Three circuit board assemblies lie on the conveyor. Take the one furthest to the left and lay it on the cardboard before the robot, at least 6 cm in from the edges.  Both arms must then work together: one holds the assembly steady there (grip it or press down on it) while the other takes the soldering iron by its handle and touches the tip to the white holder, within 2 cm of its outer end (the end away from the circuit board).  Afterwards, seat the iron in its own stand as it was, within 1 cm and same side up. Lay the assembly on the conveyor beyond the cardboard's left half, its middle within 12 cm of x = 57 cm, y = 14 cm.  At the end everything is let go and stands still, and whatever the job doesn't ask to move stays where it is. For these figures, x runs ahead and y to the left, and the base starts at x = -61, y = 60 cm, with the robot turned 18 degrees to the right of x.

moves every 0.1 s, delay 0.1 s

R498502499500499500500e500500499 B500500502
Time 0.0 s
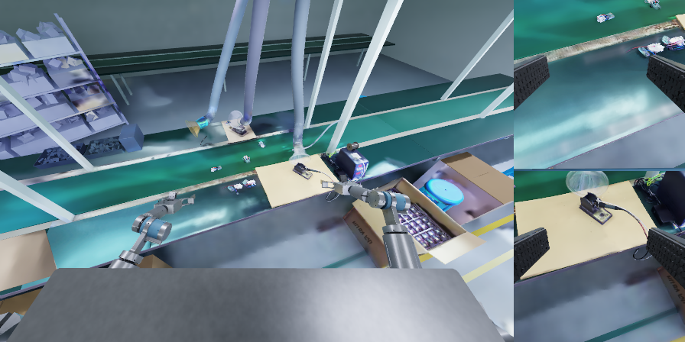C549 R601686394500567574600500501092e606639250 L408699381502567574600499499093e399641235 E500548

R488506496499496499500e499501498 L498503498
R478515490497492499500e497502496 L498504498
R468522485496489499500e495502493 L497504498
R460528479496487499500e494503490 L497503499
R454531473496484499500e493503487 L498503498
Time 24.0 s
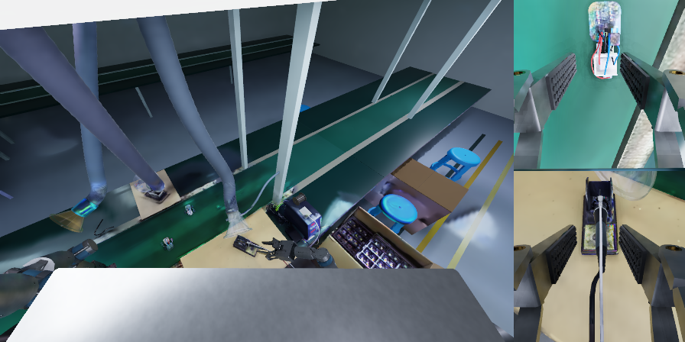C549 R508750328436570530543500590045e583641240 L322773294501600500575500433046e361621267 E500548

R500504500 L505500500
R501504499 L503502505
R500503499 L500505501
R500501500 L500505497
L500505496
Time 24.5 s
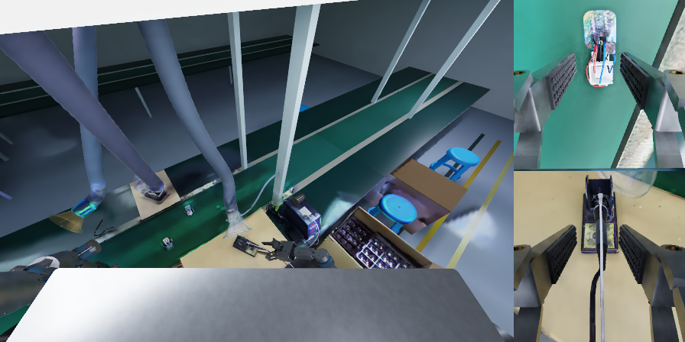C549 R508751328436570530543500590045e583641240 L324774295500600501575501434046e363621268 E500548

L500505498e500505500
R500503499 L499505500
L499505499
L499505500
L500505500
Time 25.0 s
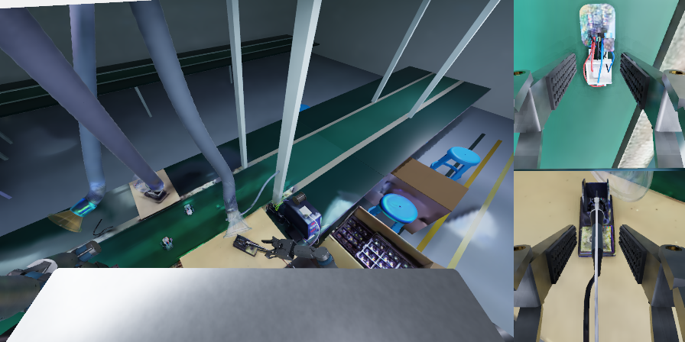C549 R508748330436570531543500590045e583641240 L324774294501600501575500433046e362622266 E500548

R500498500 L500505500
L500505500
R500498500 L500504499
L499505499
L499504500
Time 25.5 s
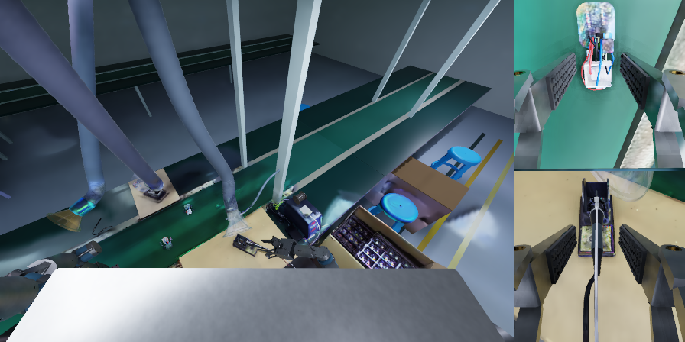C549 R508746330436570531543500590045e583641238 L324774294501600501575500433046e362621266 E500548

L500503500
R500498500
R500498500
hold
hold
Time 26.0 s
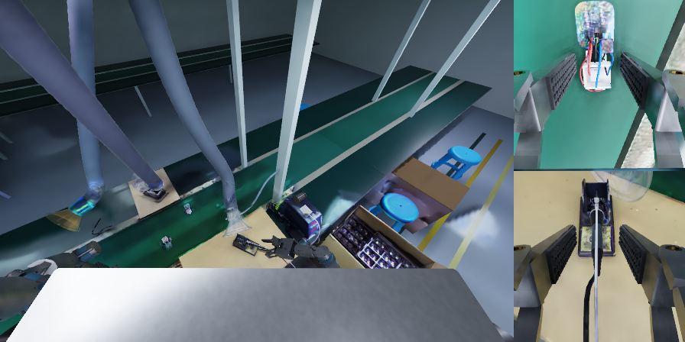C549 R508745330436570531543500590045e584641238 L324775294501600501574500433046e362622266 E500548

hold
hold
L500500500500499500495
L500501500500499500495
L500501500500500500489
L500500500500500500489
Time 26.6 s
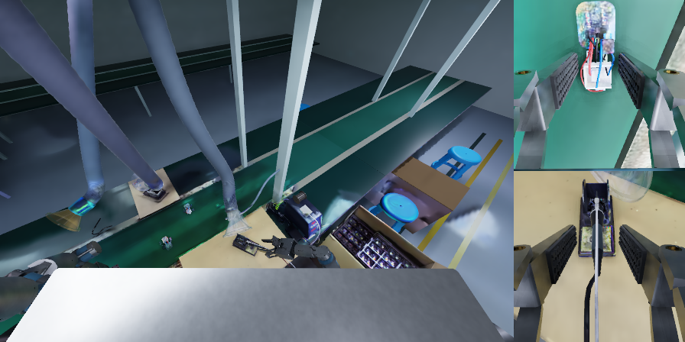C549 R508745330436570531544500590045e584641237 L324775294501600501575500434039e362622266 E500548

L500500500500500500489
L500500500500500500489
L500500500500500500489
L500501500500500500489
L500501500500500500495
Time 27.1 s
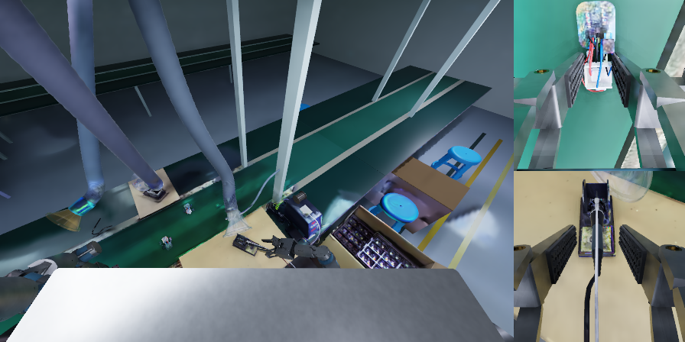C549 R508745330436570531543500590045e584641238 L324775294501600501575500434029e362621266 E500548

L500500500500500500495
L500494500500500500495
L500488500500500500505
R500498501 L500485500
L500485500
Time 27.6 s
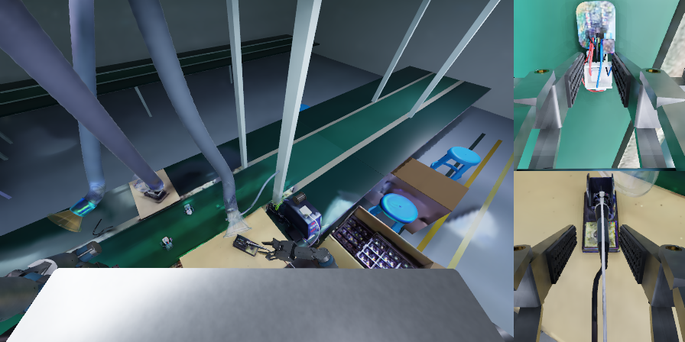C548 R508749328436570530543500590045e583641239 L324775294501600501575500434029e362622266 E500548

L500485500
R500503500 L500485500
R500504500 L500485500
R500505499 L500485500
R500505499 L500490500
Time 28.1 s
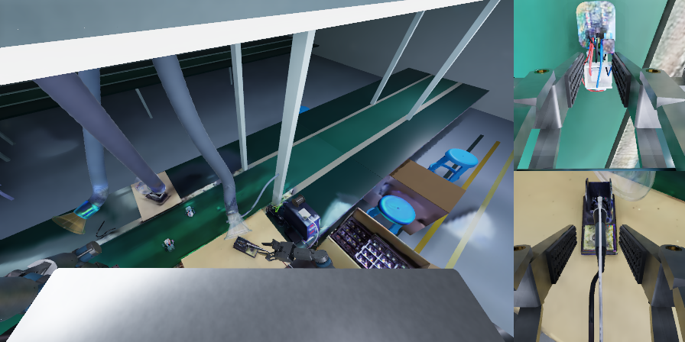C548 R508756328436570530543500590045e582641244 L324775294500600501575500434029e362623266 E500548

R500505500 L500496500
R500507499
R500506498
R500504499
R500502500
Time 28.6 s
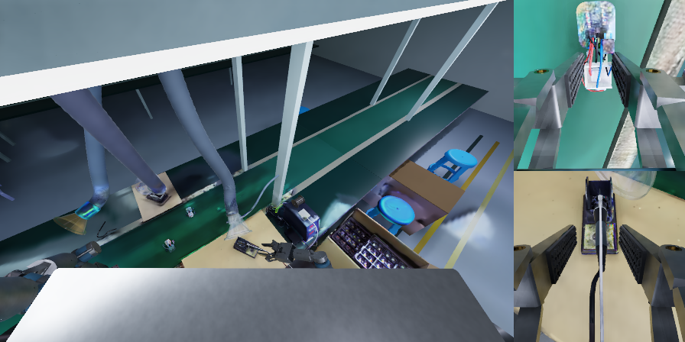C548 R508757328436570530543500590045e581639247 L324774294501600501575500434029e361622265 E500548

hold
hold
hold
hold
L501500500e501500500
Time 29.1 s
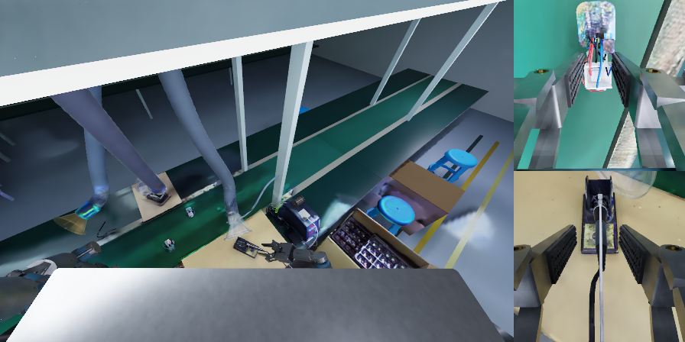C548 R508758328436570530543500590045e581639247 L324774294501600501575500434029e361622265 E500548

L505501501500499499500e501501499
L509501502e501502496
L515502505499498498500e501503494
L519502504498497498500e502504494
L522501505498497497500e503506489
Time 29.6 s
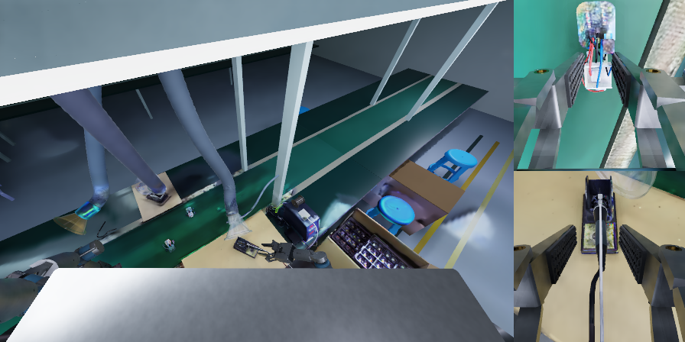C548 R508758328436570530543500590045e581639247 L328775296503600500577498436029e362622264 E500548

L526501506499497497500e504509483
L529501505498496498500e503510478
L530499503497497498500e503508483
L532498500497495498500e504507484
L533497503498494498500e504507483
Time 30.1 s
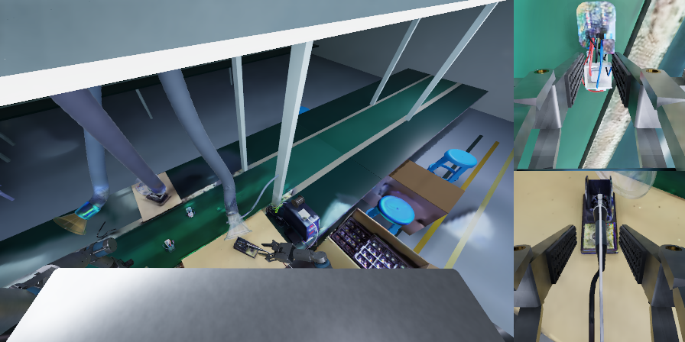C548 R508758328436570530543500590045e581639247 L346775299508600496583491444029e364626257 E500548

L533495499497495499500e504507484
L533493500497493500500e504506483
L532491501497493501500e505506483
L531489499498493501500e505506482
L530487498498492502500e504505480
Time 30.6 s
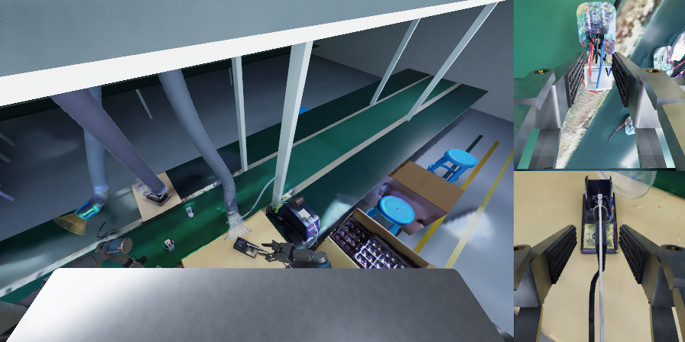C549 R508758328436570530543500590045e581639247 L362771299510599492589488456029e365629249 E500548

L528485497498491503500e504505481
L526483500500490503500e504504480
L523482500501490503500e504504480
L521481499501490503500e505503482
L519480500501489503500e504502483
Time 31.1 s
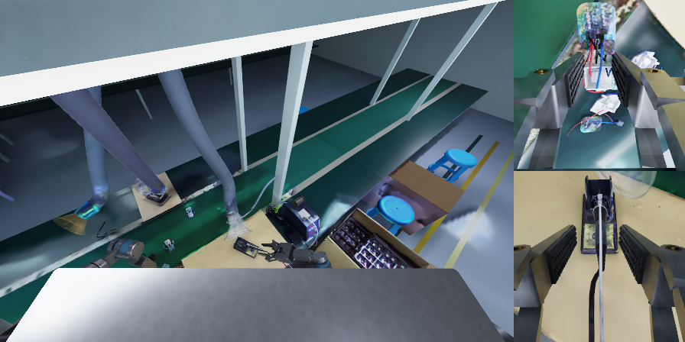C549 R508758328436570530543500590045e581639247 L379761298507600493597492477029e368632237 E500548

L516479501502489503500e504502484
L514479501502489504500e504501484
L511480500502489503500e504501486
L509481501503490502500e503500486
L508482502503491502500e503500489
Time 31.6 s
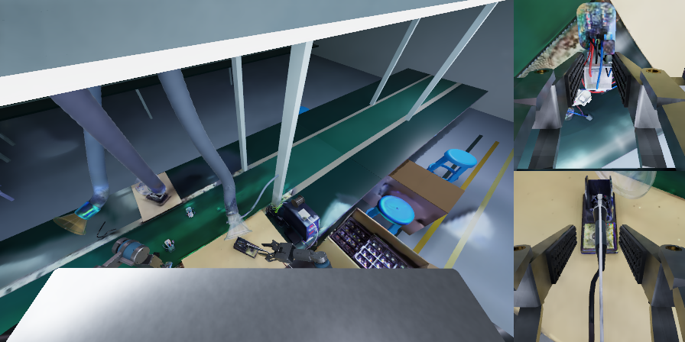C549 R508758328436570530543500590045e581639247 L387750298503600498600497498029e369633229 E500548

L505484501502493502500e503500491
L503487502502494502500e502500493
L502491502502495501500e502500495
L500495501501497501500e501500497
L499498501e501500500
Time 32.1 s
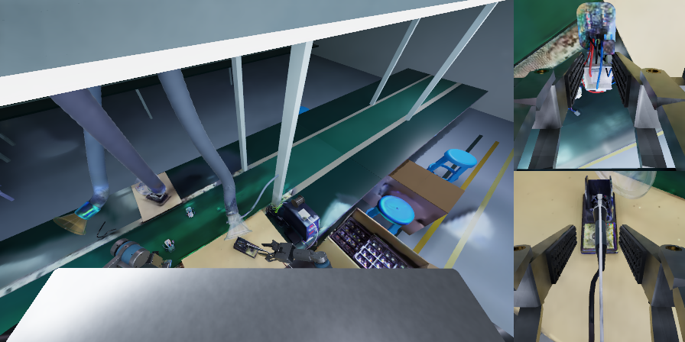C549 R508758328436570530543500590045e581639247 L389744299501600501600499508029e370633225 E500548

L498499501
L498499501
L498499502
L498499501
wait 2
L501501500e500500501
L505506500499497500500e503502503
L511512499499493499500e508504506
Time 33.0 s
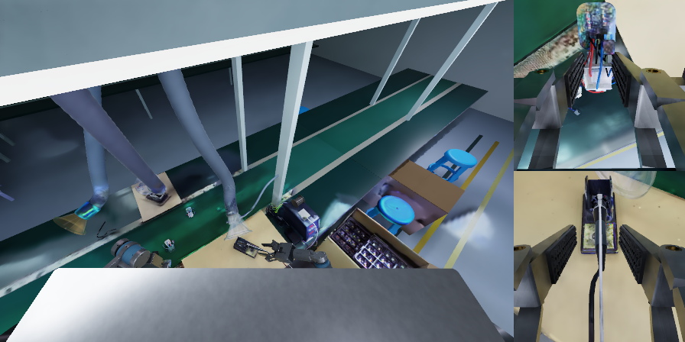C549 R508758328436570530543500590045e581639247 L390746297500600499599500510029e372634226 E500548

L518517499499490499500e512506507
L525521500498488499500e516508511
L530525499498487499500e519509513
L534526499498485500500e521509514
L538526500498485500500e523508517
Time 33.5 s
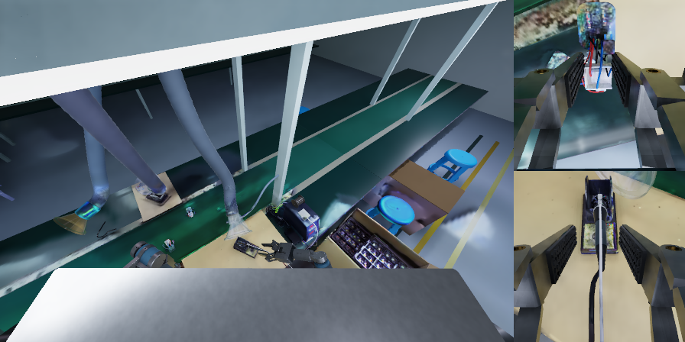C549 R508758328436570530543500590045e581639247 L402756296502600496595499532029e379637231 E500548

L543526500499485500500e525508518
L544524502499485501500e527507519
L545522504499486501500e528506521
L546519506500486500500e528504521
L547516505501487500500e528502520
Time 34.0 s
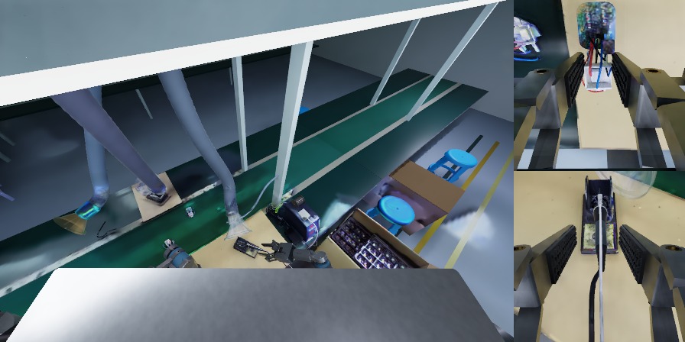C548 R508758328436570530543500590045e581639247 L427771297502600494579502561029e394641242 E500548

L543513507501488501500e527501520
L539510508501490501500e526499521
L534508508502491501500e524498518
L531505509503492501500e521497516
L527504508502493501500e519497514
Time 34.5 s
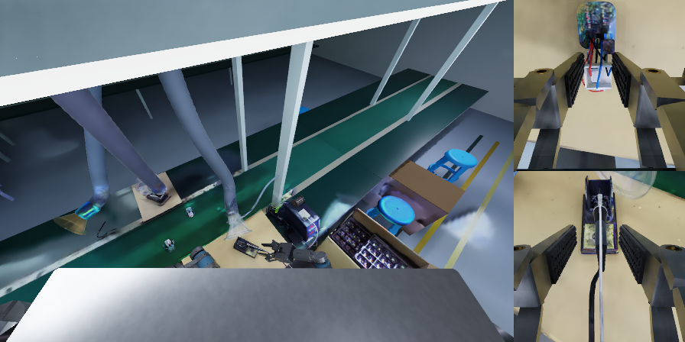C548 R508758328436570530543500590045e581639247 L446776300501600497566501575029e406641251 E500548

L521502508502495500500e516497512
L515500506502496500500e511497508
L508500504e507498505
L503500502e504499503
hold
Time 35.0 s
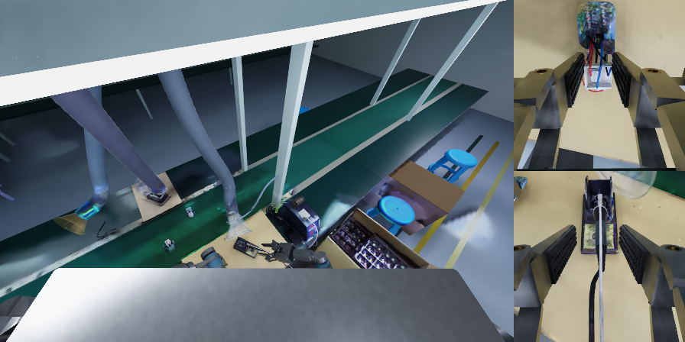C548 R508758328436570530543500590045e580639248 L454777302501600500560500580029e412640255 E500548

hold
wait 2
R497504502 L500502500500500500508
R495507503 L500504500
R494506504 L500505500
R495505504 L501505501
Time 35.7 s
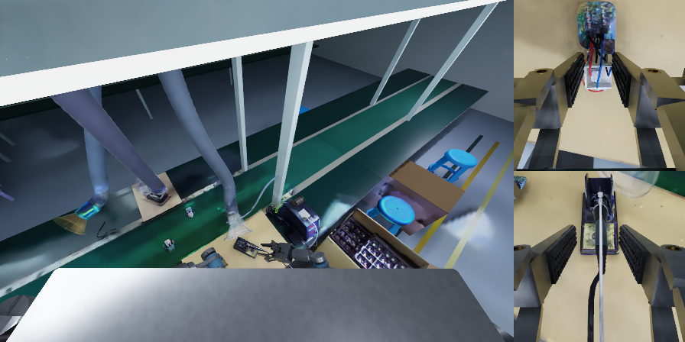C548 R507760329436570530543500590045e579638251 L454779302501600500560500580029e413640256 E500548

R496505504 L501504501
R496504503 L501503501
R496503503 L500503500e498498509
R497503503 L500502500e497498509
R497503502 L500502501
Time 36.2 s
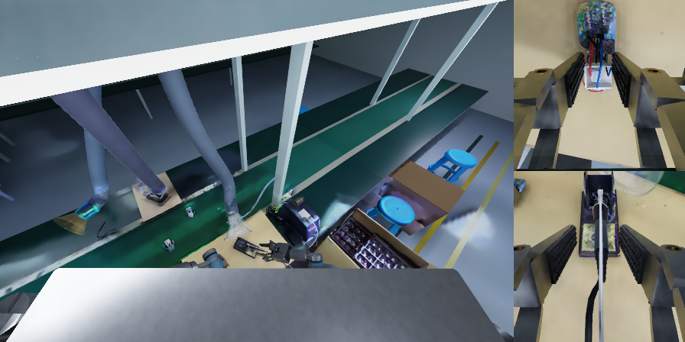C548 R505763330436570530542500591045e576635261 L455781303501600500560499580029e414639259 E500548

R497502503 L499502501
R498502503 L501502500
R498504502 L500503500
R498504502 L500503500
R498504502 L500503500
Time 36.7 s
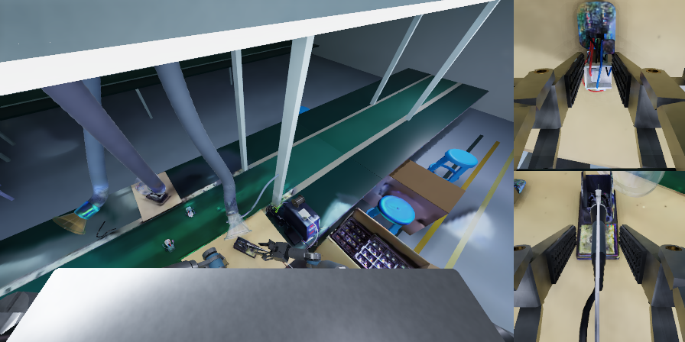C548 R504763331436570530543500590045e575632266 L455780304501600501560499580029e414639260 E500548

R497503502e498507497 L500503500
R497503502e498508495 L500504500
R497503502 L499503499
R498504501 L500503500
R498504502 L500503500e496504504
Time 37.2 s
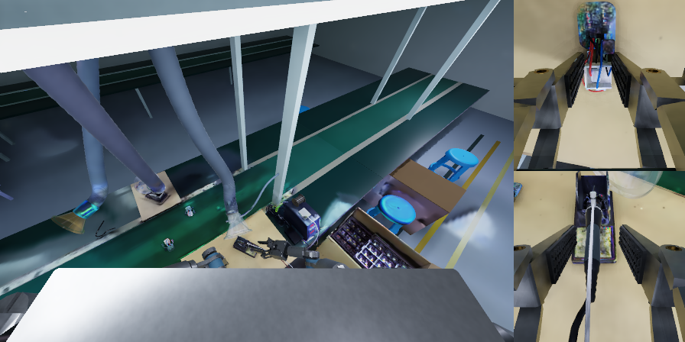C548 R502762333436570531543500590045e575632267 L455779304501600501560499580029e413639259 E500548

R498502501 L499502499e496502504
Re500503496
hold
hold
hold
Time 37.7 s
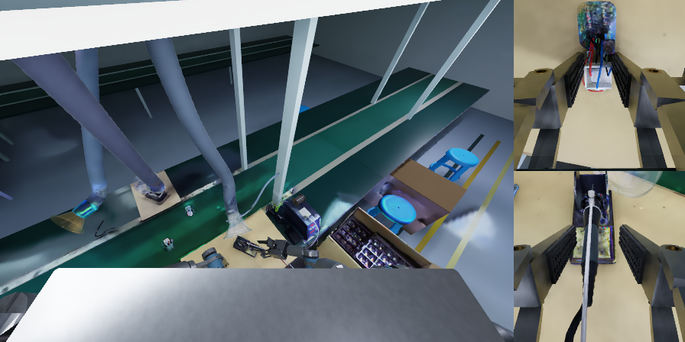C548 R502762334436570531543500590045e574632267 L456779303501600501560499580029e412639259 E500548

hold
hold
R500501498
R500502496
R500502495
R500501498
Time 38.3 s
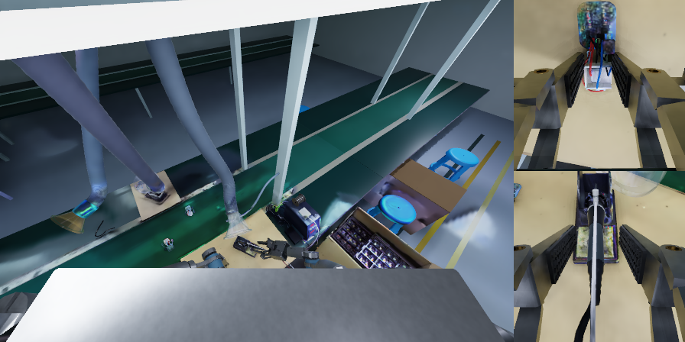C548 R501762332436570531543500590045e574632266 L456779303501600501560499580029e412639259 E500548

hold
hold
hold
hold
R501500501500499500495
R502500503500500500495
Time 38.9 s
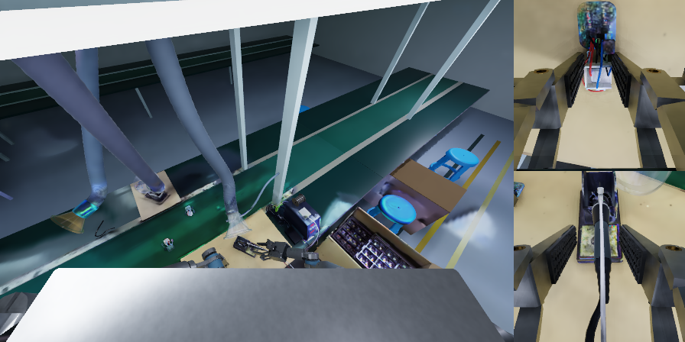C548 R501762331435570530543500590043e574633265 L456779303501600501560499580029e412639259 E500548

R501500503501500500491
R500501500500500500491
R500500500499500500491
R500500501500500500491
R500501500501500500491
